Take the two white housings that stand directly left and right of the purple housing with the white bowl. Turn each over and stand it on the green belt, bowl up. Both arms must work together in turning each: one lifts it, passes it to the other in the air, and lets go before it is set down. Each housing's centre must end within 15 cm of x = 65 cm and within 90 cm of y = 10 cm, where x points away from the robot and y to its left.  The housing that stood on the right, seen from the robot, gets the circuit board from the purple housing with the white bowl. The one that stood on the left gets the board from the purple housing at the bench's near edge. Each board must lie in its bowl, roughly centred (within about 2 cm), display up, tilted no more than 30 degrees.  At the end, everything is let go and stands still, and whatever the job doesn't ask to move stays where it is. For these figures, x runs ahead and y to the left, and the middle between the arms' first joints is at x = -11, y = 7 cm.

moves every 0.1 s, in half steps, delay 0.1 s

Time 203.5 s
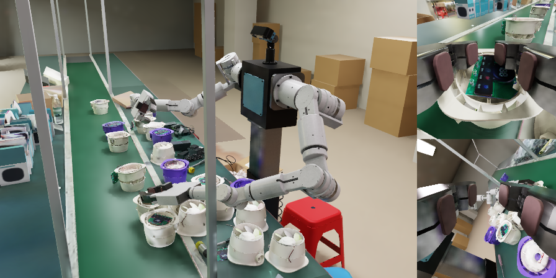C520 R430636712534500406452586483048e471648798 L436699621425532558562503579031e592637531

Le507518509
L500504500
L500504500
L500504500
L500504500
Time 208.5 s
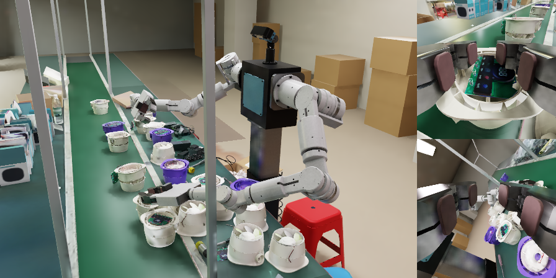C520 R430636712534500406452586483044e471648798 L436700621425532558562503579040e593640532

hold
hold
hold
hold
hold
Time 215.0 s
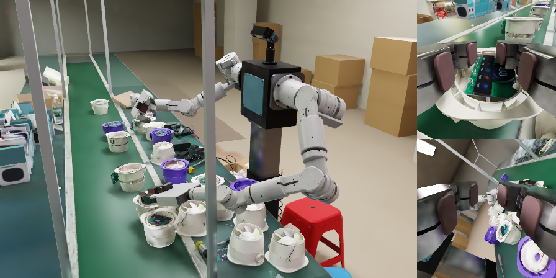C520 R430636712534500406452586483048e471648798 L436700621425532558562503579040e593640532

R500500500
hold
hold
hold
hold
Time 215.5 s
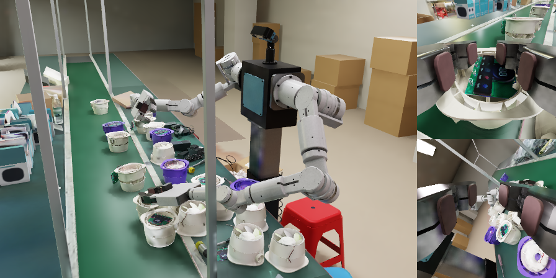C520 R430636712534500406452586483049e471648798 L436700621425532558562503579040e593640532

hold
hold
R500500500500500500505
hold
hold
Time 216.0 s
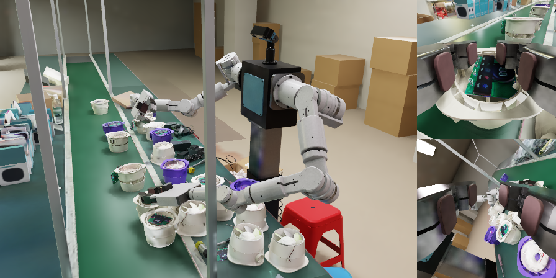C520 R430636712534500406452586483047e471648798 L436700621425532558562503579040e593640532

hold
hold
hold
hold
L500490500
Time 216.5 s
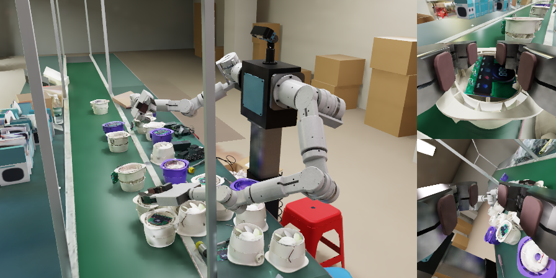C520 R430636712534500406452586483045e471648798 L436700621425532558562503579040e593639532

L500480500
L503466497500500500504
L507452494500500500505
L512440490500500500525
L518436485500500500524
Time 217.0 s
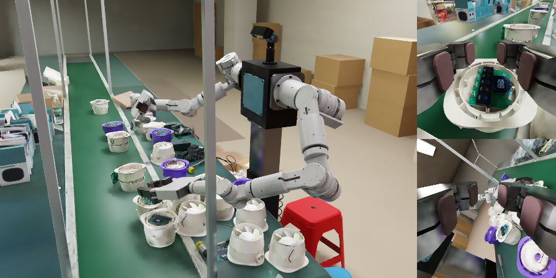C520 R430636712534500406452586483047e471648798 L436691620425531558562503579054e594635529

L519450484500500500507e523472483
L516466485e523484489
L510484489
L504494495
hold
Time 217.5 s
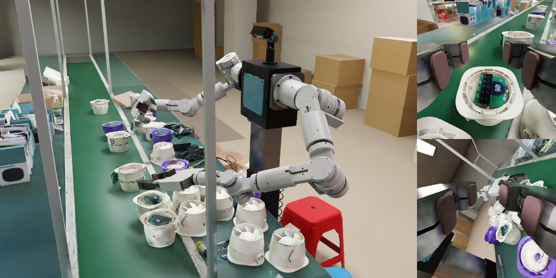C520 R430636712534500406452586483049e471648798 L440682617425532558562503579070e598628525

hold
hold
hold
hold
hold
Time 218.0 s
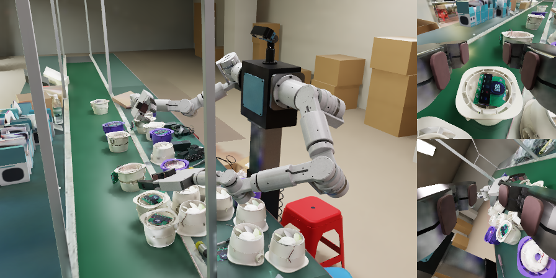C520 R430636712534500406452586483045e471648798 L440682617425532558562503579070e598628525

hold
hold
hold
hold
hold
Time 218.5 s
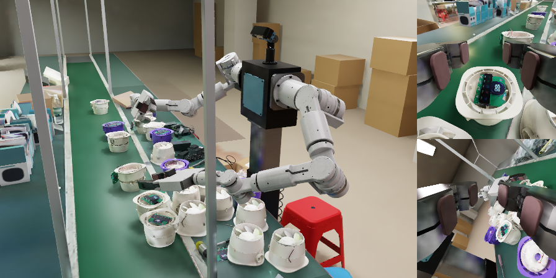C520 R430636712534500406452586483044e471648798 L440682617425532558561503579070e598628525

hold
hold
hold
hold
hold
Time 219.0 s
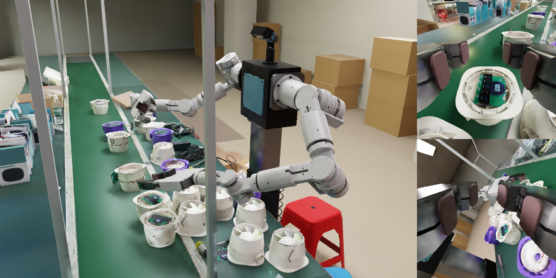C520 R430636712534500406452586483049e471648798 L440682617425532558561503579070e598628525

hold
hold
hold
hold
hold
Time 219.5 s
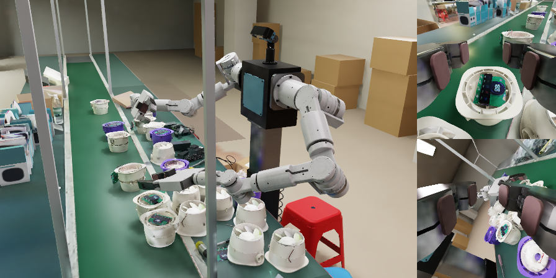C520 R430636712534500406452586483048e471648798 L440682617425532558561503579070e598628525

hold
hold
R500500500500500500505
hold
hold
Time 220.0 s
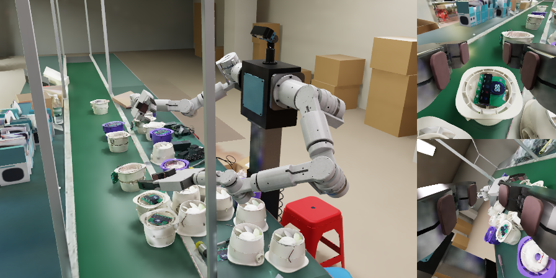C520 R430636712534500406452586483045e471648798 L440682617425532558561503579070e598628525

hold
hold
hold
hold
hold
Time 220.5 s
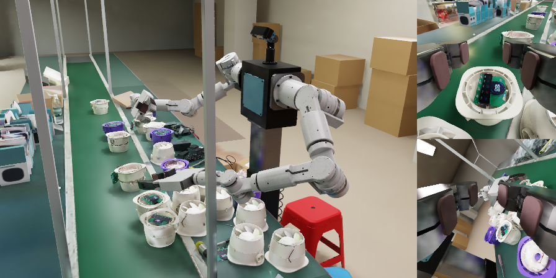C520 R430636712534500406452586483045e471648798 L440682617425532558561503579070e598628525

hold
hold
hold
hold
hold
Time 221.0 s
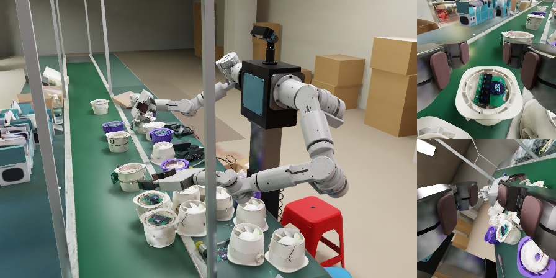C520 R430636712534500406452586483048e471648798 L440682617425532558561503579070e598628525

hold
hold
hold
hold
hold
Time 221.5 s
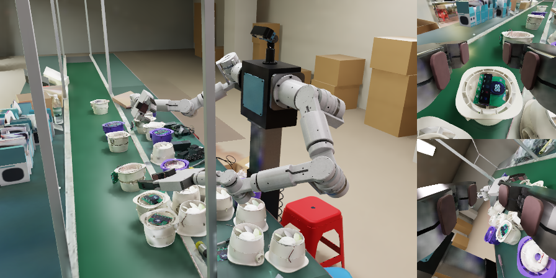C520 R430636712534500406452586483048e471648798 L440682617425532558561503579070e598628525

hold
hold
hold
hold
hold
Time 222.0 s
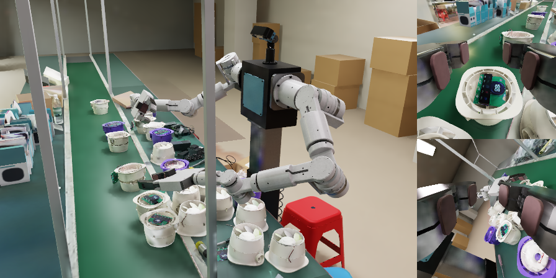C520 R430636712534500406452586483047e471648798 L440682617425532558561503579070e598628525

hold
hold
hold
hold
hold
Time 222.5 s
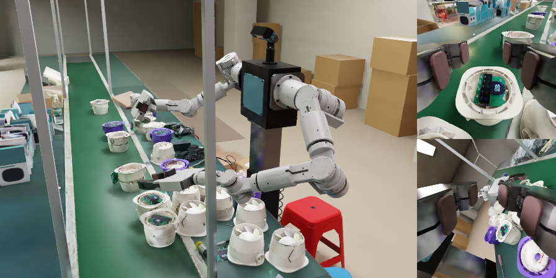C520 R430636712534500406452586483044e471648798 L440682617425532558561503579070e598628525

hold
hold
hold
hold
hold
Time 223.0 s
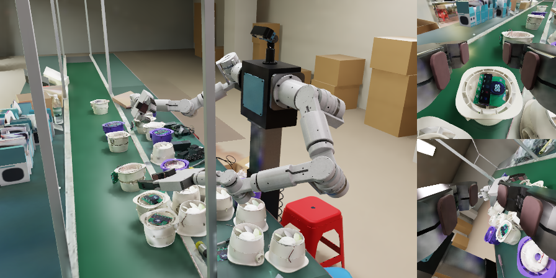C520 R430636712534500406452586483046e471648798 L440682617425532558561503579070e598628525

hold
hold
hold
hold
hold
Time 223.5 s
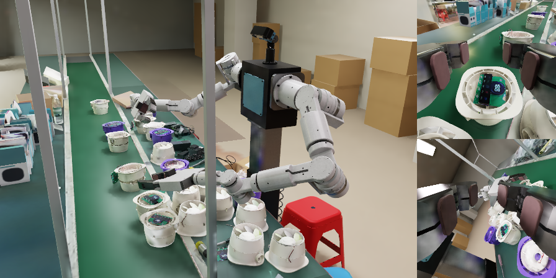C520 R430636712534500406452586483047e471648798 L440682617425532558561503579070e598628525

hold
hold
hold
hold
hold
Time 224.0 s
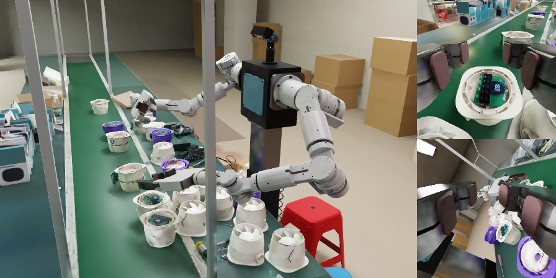C520 R430636712534500406452586483048e471648798 L440682617425532558561503579070e598628525

hold
hold
hold
hold
hold
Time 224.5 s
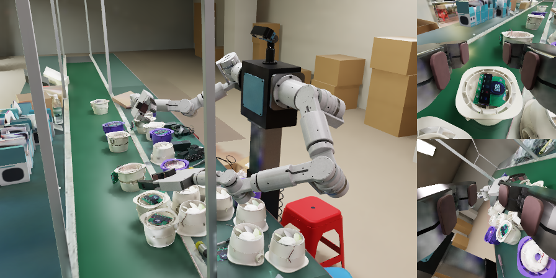C520 R430636712534500406452586483044e471648798 L440682617425532558561503579070e598628525

hold
hold
hold
hold
hold
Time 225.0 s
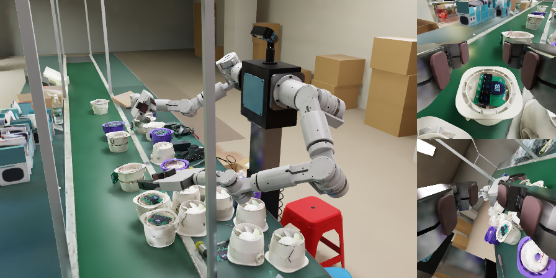C520 R430636712534500406452586483046e471648798 L440682617425532558561503579070e598628525

hold
hold
hold
hold
hold
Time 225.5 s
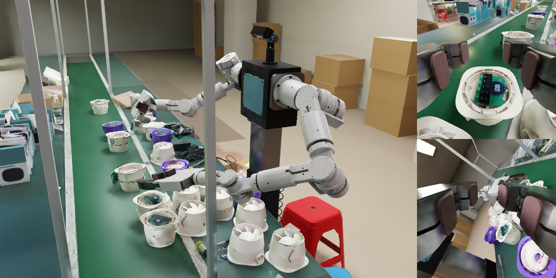C520 R430636712534500406452586483047e471648798 L440682617425532558561503579070e598628525

hold
hold
hold
hold
hold
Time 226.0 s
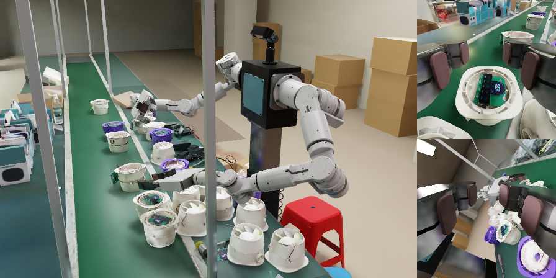C520 R430636712534500406452586483048e471648798 L440682617425532558561503579070e598628525

hold
hold
hold
hold
hold
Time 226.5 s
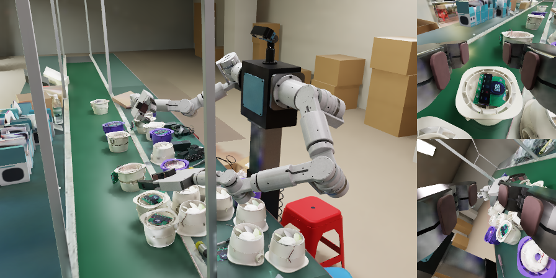C520 R430636712534500406452586483047e471648798 L440682617425532558561503579070e598628525

done
